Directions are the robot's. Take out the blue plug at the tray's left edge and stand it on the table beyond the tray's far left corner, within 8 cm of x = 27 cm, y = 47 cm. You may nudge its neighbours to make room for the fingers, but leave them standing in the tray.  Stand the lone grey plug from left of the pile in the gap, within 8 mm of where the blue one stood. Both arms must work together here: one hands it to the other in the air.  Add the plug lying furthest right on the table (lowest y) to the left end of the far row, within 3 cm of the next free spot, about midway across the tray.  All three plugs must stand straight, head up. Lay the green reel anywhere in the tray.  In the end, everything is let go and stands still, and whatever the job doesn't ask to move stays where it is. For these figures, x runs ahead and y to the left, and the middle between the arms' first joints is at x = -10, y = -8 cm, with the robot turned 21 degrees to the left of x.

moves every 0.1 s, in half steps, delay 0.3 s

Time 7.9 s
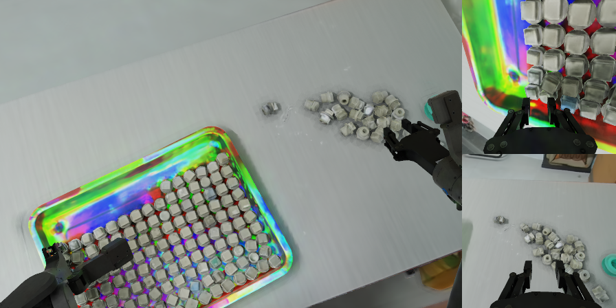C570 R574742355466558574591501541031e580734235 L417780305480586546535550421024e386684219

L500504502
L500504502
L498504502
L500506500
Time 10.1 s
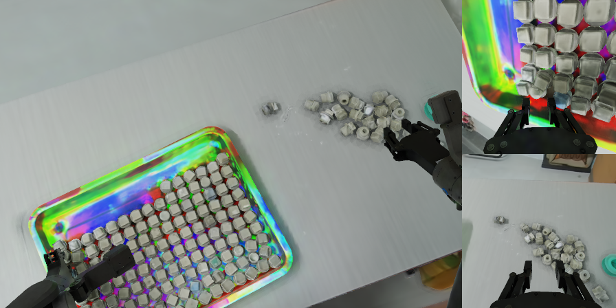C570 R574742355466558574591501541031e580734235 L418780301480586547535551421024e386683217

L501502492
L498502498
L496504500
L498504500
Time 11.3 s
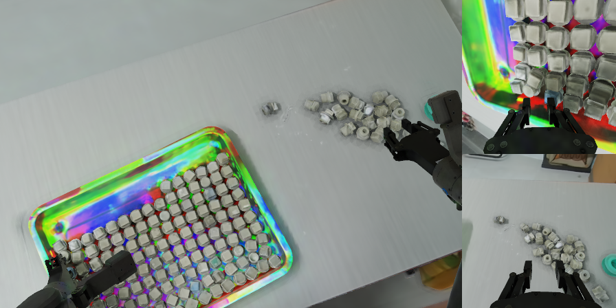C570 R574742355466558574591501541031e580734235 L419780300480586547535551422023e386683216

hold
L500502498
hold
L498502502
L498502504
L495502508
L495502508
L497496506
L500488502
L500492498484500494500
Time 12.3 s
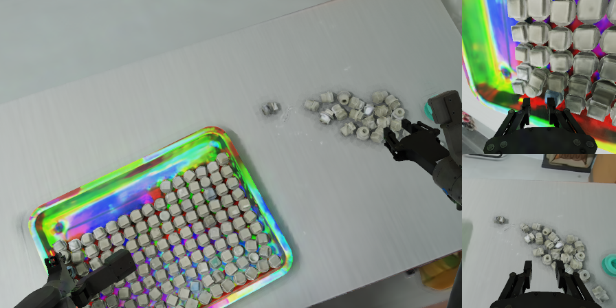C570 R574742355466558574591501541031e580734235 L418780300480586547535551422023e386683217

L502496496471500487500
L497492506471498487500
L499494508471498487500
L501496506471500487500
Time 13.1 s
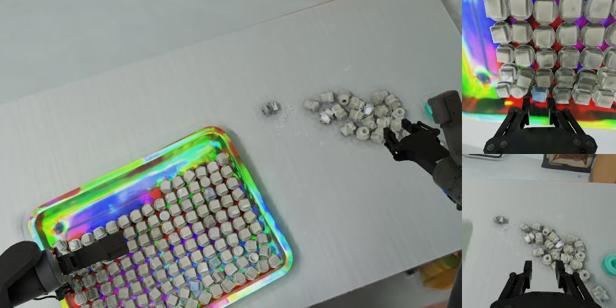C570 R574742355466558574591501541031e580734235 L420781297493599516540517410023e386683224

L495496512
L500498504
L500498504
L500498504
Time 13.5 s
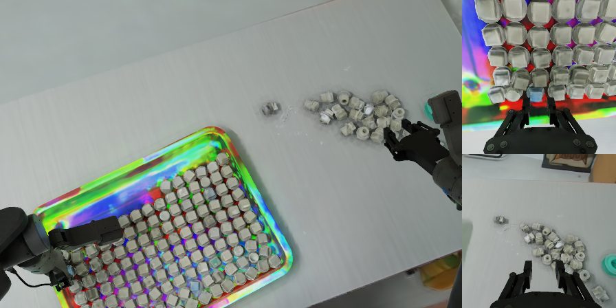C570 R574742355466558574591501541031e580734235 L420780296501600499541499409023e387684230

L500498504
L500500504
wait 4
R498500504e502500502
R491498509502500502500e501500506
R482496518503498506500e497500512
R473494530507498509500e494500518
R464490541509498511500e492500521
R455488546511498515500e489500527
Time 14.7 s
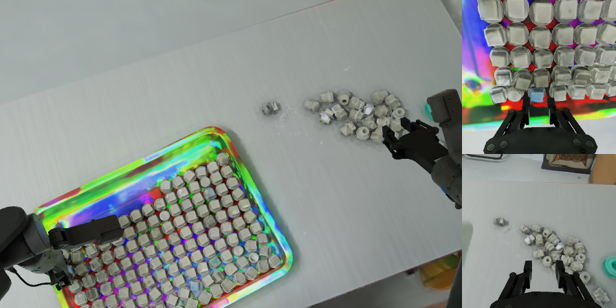C570 R573742356466557574591501541031e580734235 L420780297501600499541499409023e387684230

R451482554512498517500e487500531
R446480559512500519500e487498535
R442476565512502523500e486498537
R439474567511504527500e484496541
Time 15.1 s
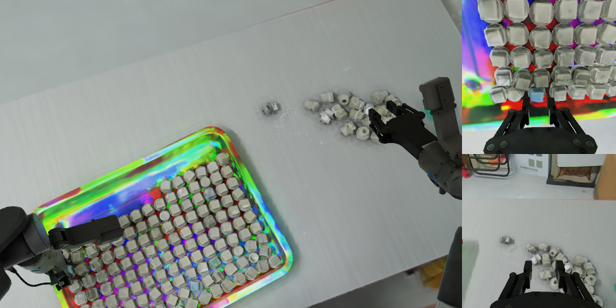C570 R566739364460548578591506542031e579734240 L420780297501600499541499409023e387684230

R439472571511506529500e484494543
R439472573509508531500e482492544
R441474573505510533500e481490548
R445480573501514534500e481488548
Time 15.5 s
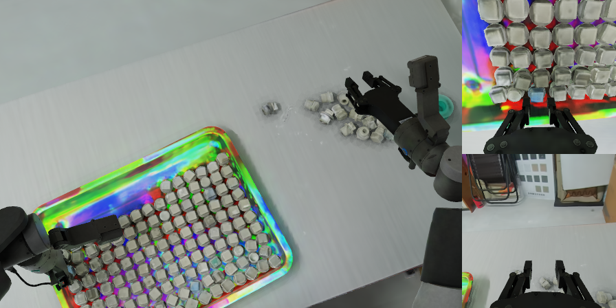C570 R555734378456533583590518540031e576733247 L420780297501600499541499409023e387684230

R449488571497516536500e481486550
R451498570491518535500e479484550
R456510566485520535500e479482550
R456522560481520534500e479480550
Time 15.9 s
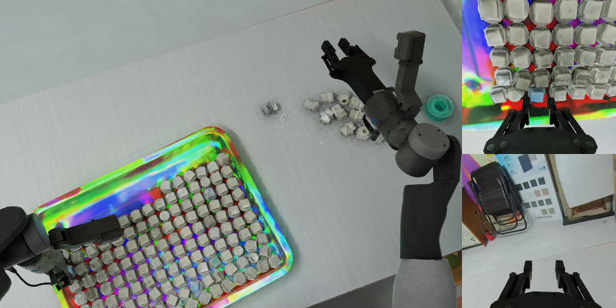C570 R546729391457521588587536534031e573732255 L420780297501600499541499409023e387684230

R459538552475520532500e479478548
R460552544467522529500e479476548
R461562532463522527500e480474546
R458570520461520524500e480472544
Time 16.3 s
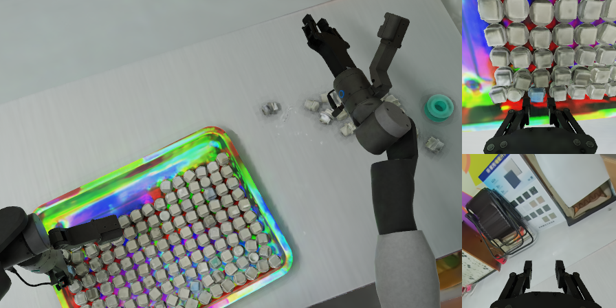C570 R537731406467521592576563513031e569728266 L420780297501600499541499409023e387684230

R461580508456520522500e480472542
R462584494454518518500e482470540
R464582480454518516500e482470538
R465582469453516512500e483470535
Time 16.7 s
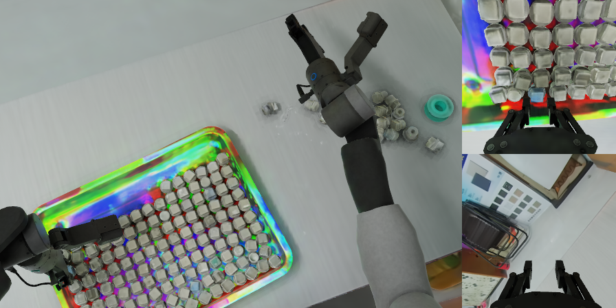C570 R530746412477541588561576481031e565723274 L420780297501600499541499409023e387684230

R466576459453514510500e483468535
R470566453453514508500e485470531
R475558447455512506500e485472527
R479546446461510504500e488474523
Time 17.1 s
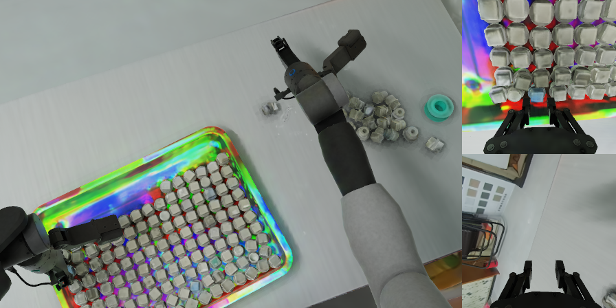C570 R524763406482567572548570447031e562717282 L420780297501600499541499409023e387684230

R483540446463510505500e490478519
R485532448468508503500e490478519
R486522456474506502500e491480515
R489516465478506502500e491484513
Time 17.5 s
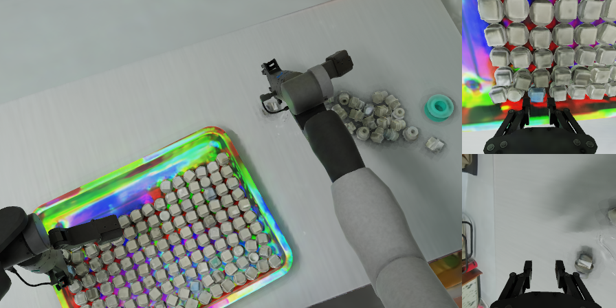C570 R519775395484586549539551423031e559712287 L420780297501600499541499409023e387684230

R492508475484504500500e493486509
R493502485492502501500e497492506
R494500495e498498502
hold
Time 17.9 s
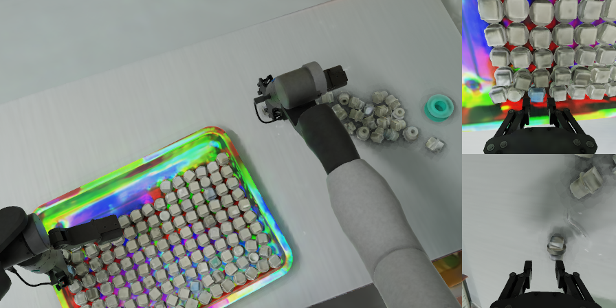C570 R517780386484593533534537413031e558708289 L420780297501600499541499409023e387684230

hold
hold
hold
hold
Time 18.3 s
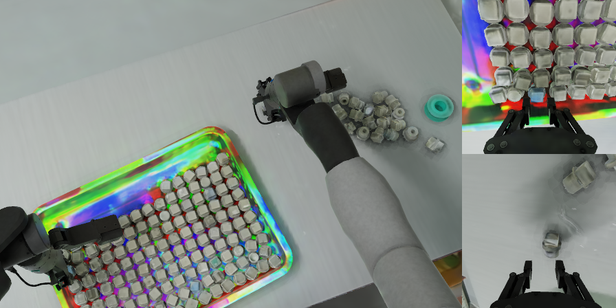C570 R517780385484594531533535412031e558708290 L420780297501600499541499409023e387684230

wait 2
R500506500
R502510498 L498502500
R502514498 L498504502
R502514498 L500506500
R502514496 L500506500
R500512498 L500506498500502502500
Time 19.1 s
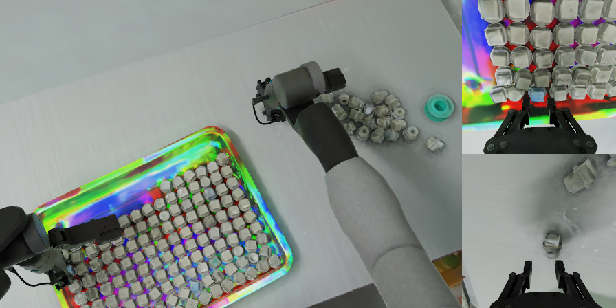C570 R516781385484594531533535412031e557708290 L420780297501600500541499409023e387684230

R500514498e507492509 L500508498
R500514498e509490509 L500506496
R510512503 L498506496
R506514501 L496508496
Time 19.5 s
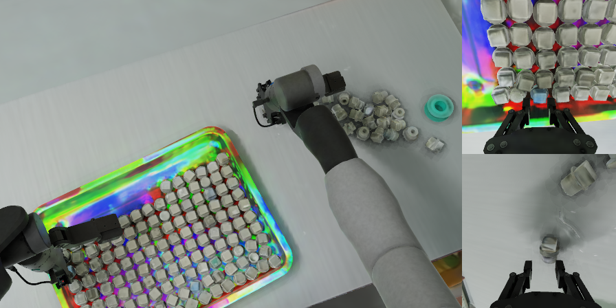C570 R516784384483594531533535412031e557707290 L420781298500600500541500409023e387684231

R502514498 L496508498
R498512498 L498508498
R498508498 L500510496
R498506498 L500512496
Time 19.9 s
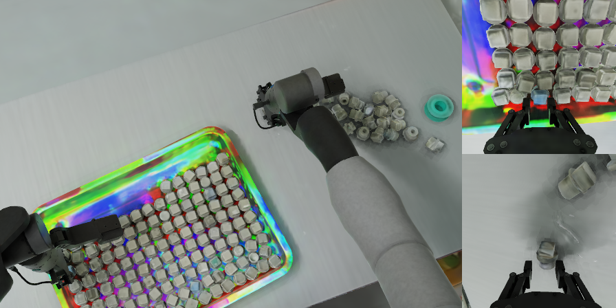C570 R517786385484594531533535412031e558706291 L420781298500600500541500409023e388685231

R498504500 L501514494
R500506500 L498514496
R500506498 L499510494
R500500500 L500500500
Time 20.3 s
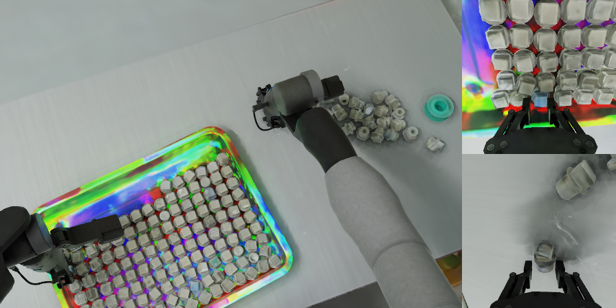C570 R517788385484594531533535412031e557706291 L420783298500600500541500409023e388685231

L500500500
hold
hold
L499496492
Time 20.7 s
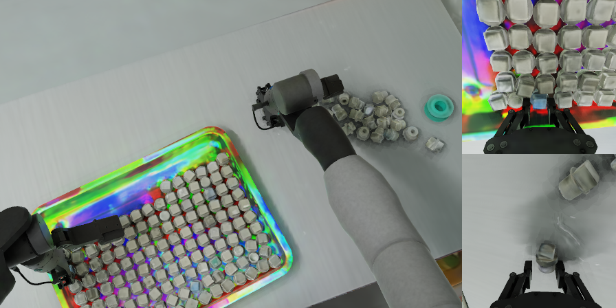C570 R517788385484594531533535412031e557705292 L420784298500600500541500409023e388686231

L499492488
L499494490
L499498494
L498500496
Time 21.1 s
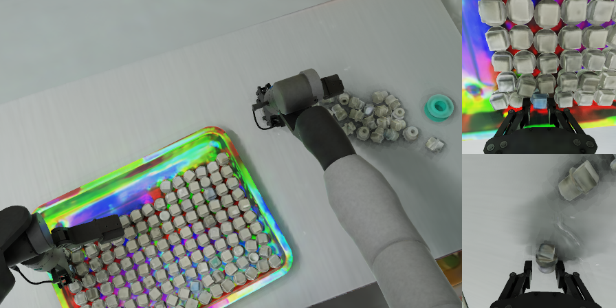C570 R517788385484594531533535412031e557705292 L420783298500600500540500408023e388686231

L498500496
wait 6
R500500498 L500502500500498498500
R501500494 L500502502
R500502496 L496506504
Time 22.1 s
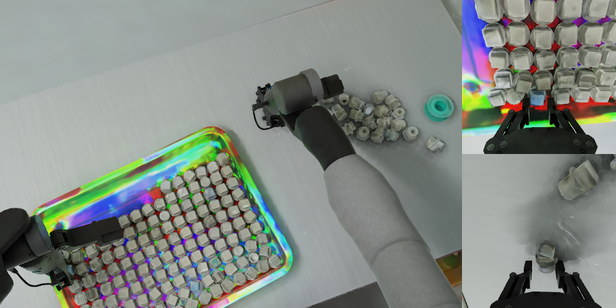C570 R517788385484594531533535412031e557705292 L420782297500600500540500409023e388685231

R504504498 L498508502
R502504500 L500510500
R502504500 L502512500
R504506500 L504508502
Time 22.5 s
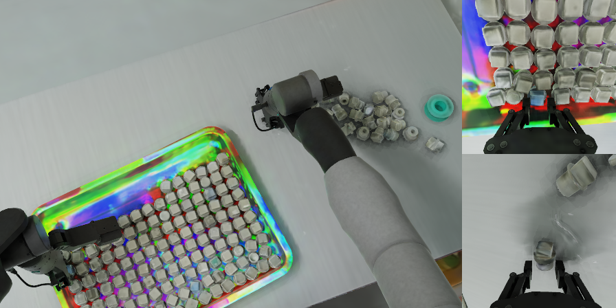C570 R516788384483594531534535412031e557706291 L419783297500600500541500409023e388685230

R504506498 L504506500
R504506496500500498468 L502504500500500498477
R504506496500500498468 L500502500500500498477
R504502500500502500480e508496505 L502502500500500500484
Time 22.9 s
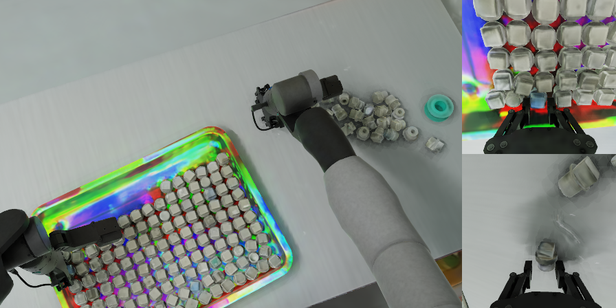C570 R516788385483594531533535413031e557706291 L419784297500600500541500409023e388686231

R504502500500502500480e508494505 L502502500500500500484
R500500500500500500480 L500500500500500500484
hold
hold
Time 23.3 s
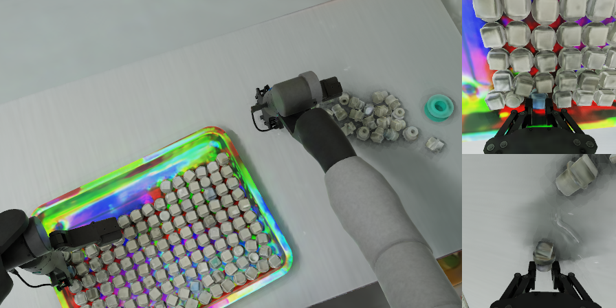C570 R516788384483593531533535412020e558706291 L419785297501600500541500409017e388686231

hold
hold
hold
hold
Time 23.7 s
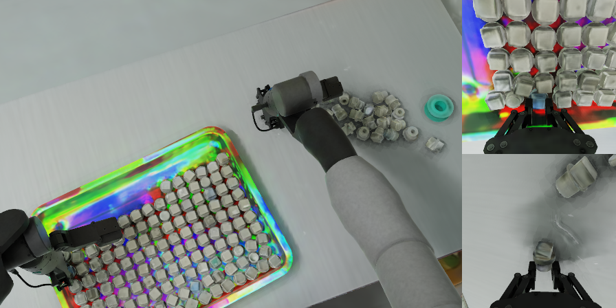C570 R516788384483594531533535412020e558705292 L419785297501600500541500409017e388686231

hold
R498470496503494494490 L500494500
R497440494507490489490 L500490500
R494450501509492493490 L500490500
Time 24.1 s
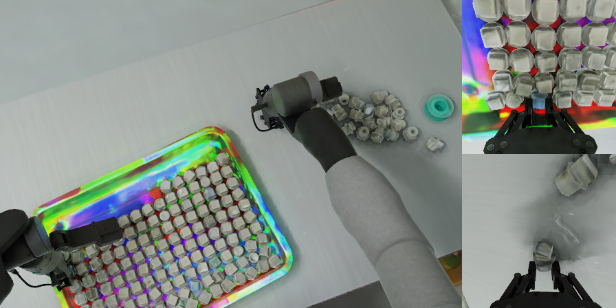C570 R516788384483593531533535412020e558705292 L419785297501600500541500409017e388686231

R494468499511486487490 L498488502
R501476492512480475490 L498484502
R493468489517474473490e524500502 L498468504
R489466489517474473490e528496505 L498454504
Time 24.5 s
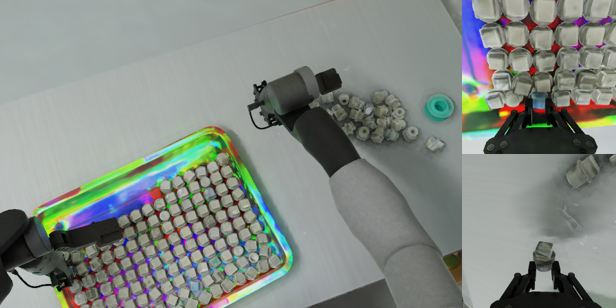C570 R515780383487593533540536416020e562708290 L420784297501600500541499409017e388685230

R493470485517474471490 L497444508
R487468487517474473490 L497440508
R488474481517476473490 L492442519
R488476479517474473490 L487446529
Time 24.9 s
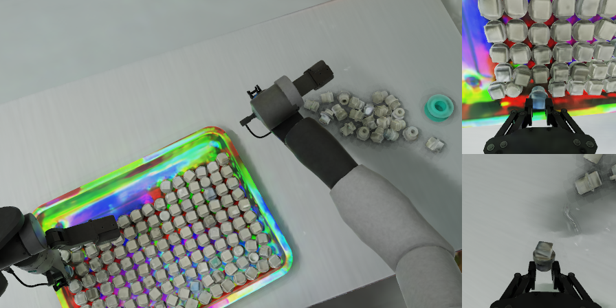C570 R515776380498591541560534427020e566709290 L420778296501600499541499409017e387683230

R484480476515474473490e519490508 L480462542
R486480477515474473490e517486510 L473474550
R486478479517474473490 L473486554e507490537
R486480477517474471490 L473494554e508488541
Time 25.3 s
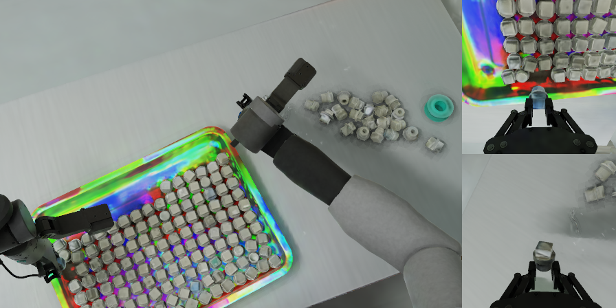C570 R513771377506586551575529441020e569709289 L419768298501600499541499409017e386679229

R484484474517474471490 L470494557
R482484474517474473490 L473494556
R484486474515474473490 L475496554
R482486474515474473490e503430549 L475496554
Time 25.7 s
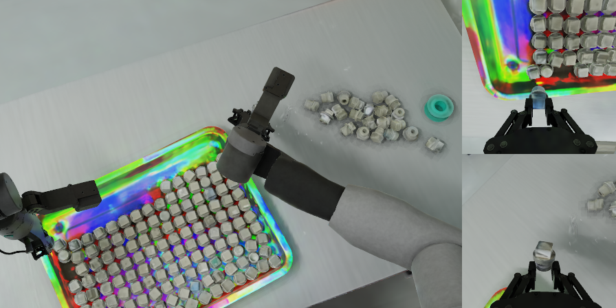C570 R511768371514577562590516460020e572707291 L413766309501600500541499409017e387678236

R486484479519474474490 L475496554e516488546
R488480481521472470490 L473496554e518482548
R484486474517474469490e449398545 L469494555
R484480478519472470490 L471494553
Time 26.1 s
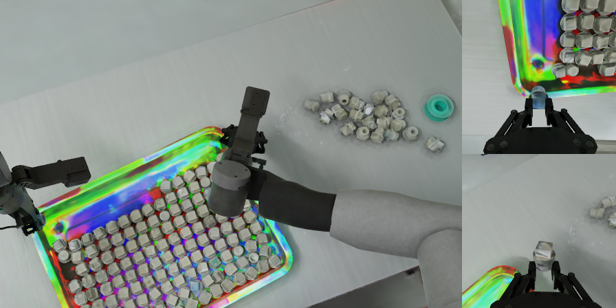C570 R508766365515568572597502478020e572700296 L408766320501600500541499409017e390679244

R486482481519472472490 L475496552
R486484477517472471490 L473496554
R482484474517474471490 L475500552e535488556
R482484476517474471490 L473504552e539488558
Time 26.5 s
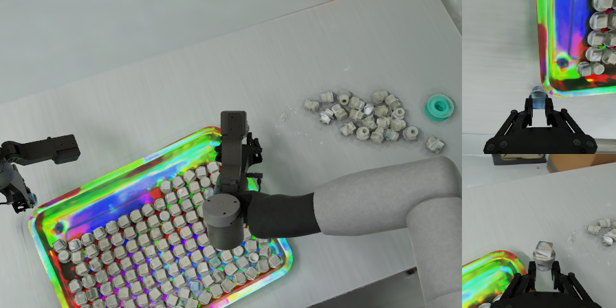C570 R506764360514557581599486492020e564683303 L403766329501600500541499409017e393678252

R482484476517472471490 L472518544
R486488479510468475490 L481534534
R493492487506480484490 L493526515
R498496498500494496490 L500510504
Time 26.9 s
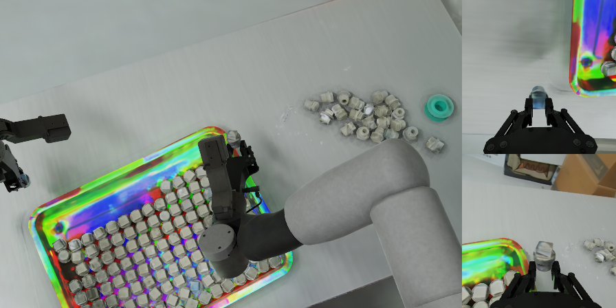C570 R502762354508545589593465509020e548670303 L397767340501600500540500409017e401677263

R496496502
R496496500
R498498500
hold
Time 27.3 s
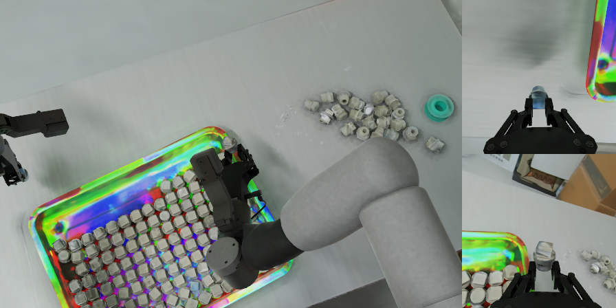C570 R502761352502541591588456518020e544667302 L395771343500600500541500409017e405679267

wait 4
R494502497e498504500
R479508490498494500490e502510500
R458516476494486499490e506520501
R441522464492480501490e512530501
R426524455492478503490e516542500
R417524446489474505490e518550498
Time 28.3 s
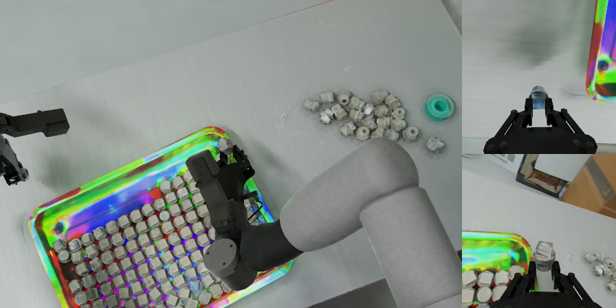C570 R498761351498542591587456522020e544669302 L395771343501600500541500409017e405679267

R409518443491472505490e522556496
R411508445495472506490e527562493
R414502450497474506490e529566489
R425492461502476504490e532568485
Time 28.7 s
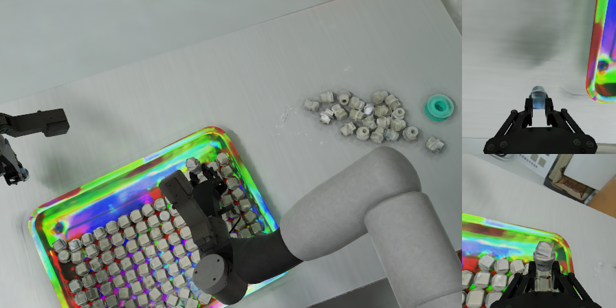C570 R482765341481547586582459540020e548677302 L395771343501600500541500409017e405679267

R436484472506480503490e534570479
R453482483508484501490e535570475
R472480497510490499490e537568471
R493482513515496493490e537566465
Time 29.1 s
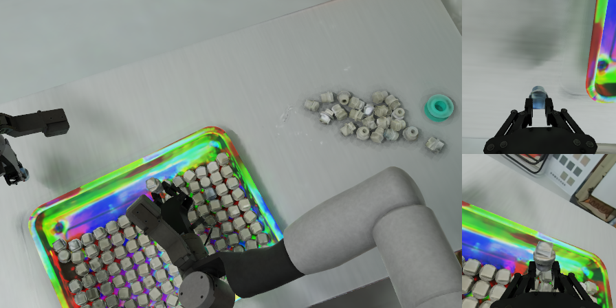C570 R465764333464545581574461555020e552688300 L395771343501600500541500409017e405679267

R510486525515500489490e536564461
R527492533515504487490e538560459
R542498540515508485490e536554459
R554506541514510481490e532548459
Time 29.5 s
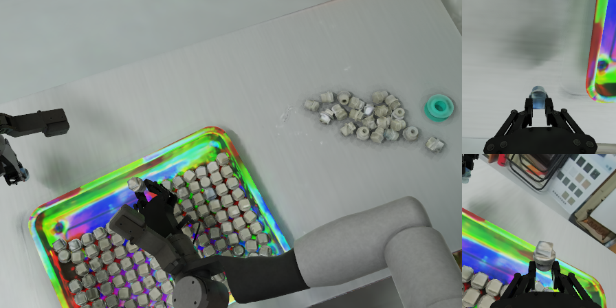C570 R458757333456537582566451557020e560703294 L395771343501600500541500409017e405679267

R562510540514514481490e530542461
R565512536512514481490e526536462
R561514530508512481490e523528468
R556512525506512484490e519522474
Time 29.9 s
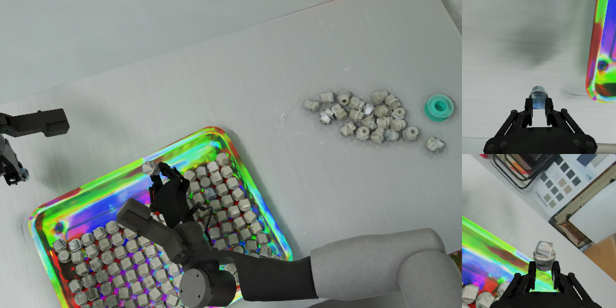C570 R467756341464530588561436546020e567713286 L395771343501600500541500409017e405679267

R540510518505510488490e512516479
R525510508503506492490e507510487
R512508503e505504494
R504506500
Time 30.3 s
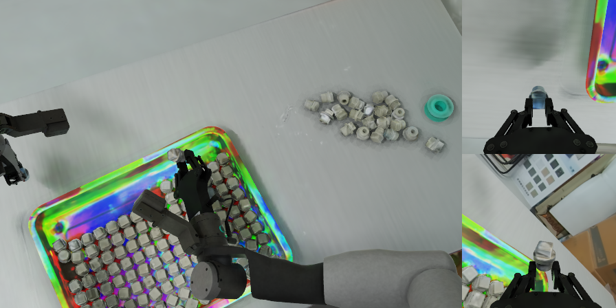C570 R477756347474527593557427537020e572718280 L395771343501600500541500409017e405679267

R500504500
R500504498
hold
hold
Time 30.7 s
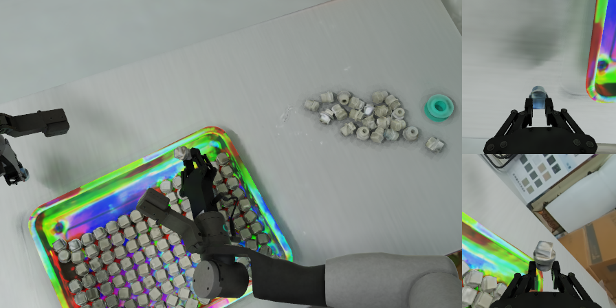C570 R480757348478527594555424535020e572719279 L395771343501600500541500409017e406679268

hold
L500524500498502502514
L500546500498502502513
L500560500500502502511
L496560500
L498544498
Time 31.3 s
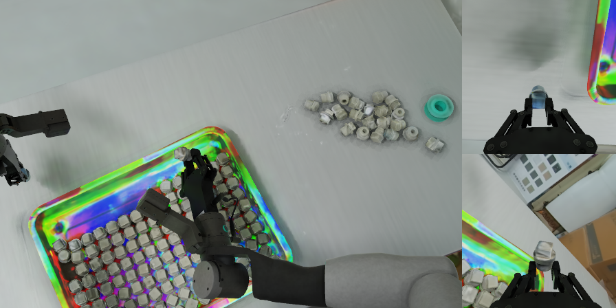C570 R480758348478527594555424535020e572719279 L395773343500600499541499409022e407680269

L500530500
L498516502
L500510502
L498504502
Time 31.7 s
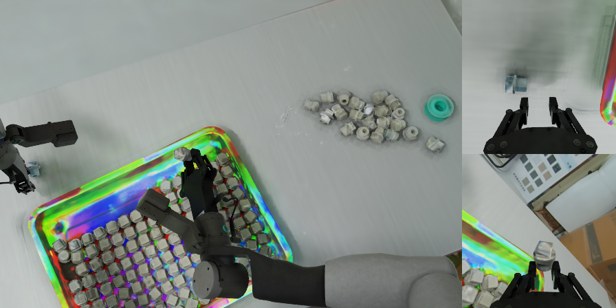C570 R480758348478527594555424535020e572719279 L395783343500600499540499408028e412686271

hold
hold
hold
hold
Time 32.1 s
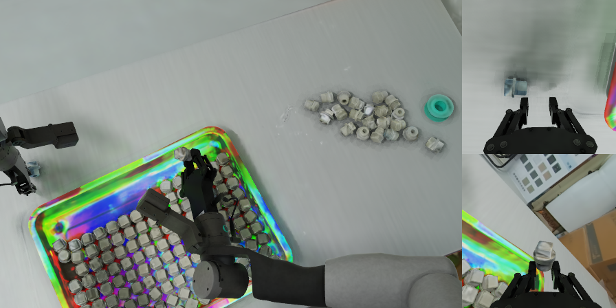C570 R480758348478527594555424535020e572719279 L395785343500600499540499408028e414687272

L502476500
L502452500
L504436504e465454489
L510436505e471454491
L514440501
L522444500
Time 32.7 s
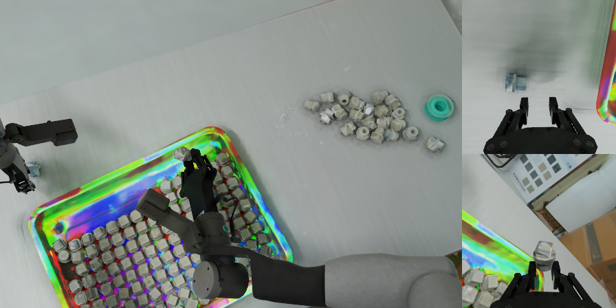C570 R480758348478527594555424535020e572719279 L396780343501600499541499409028e410684270

L534450503
L540454504
L546462502501502494500
L548468503503502490500e492472497
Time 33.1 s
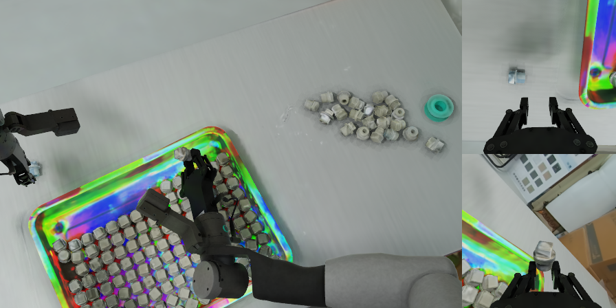C570 R480758348478527594555424535020e572719279 L401769343500600499541499409028e405676268

L552476503504504482500e490476495
L550480503506506480500
L550486501506504478500
L556488501506506476500
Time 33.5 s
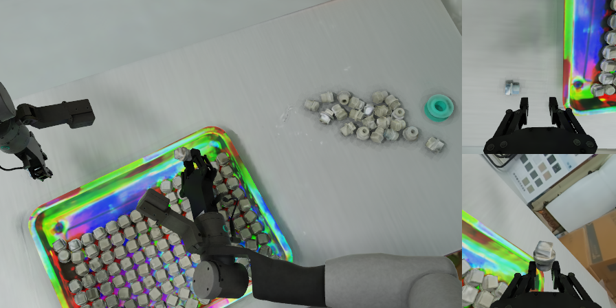C570 R480758348478527594555424535020e572719279 L411762344507600500539498408028e403672267

L556490501506506476500
L556490501506506476500
L556490501506506476500
L556490499504506476500e498498498
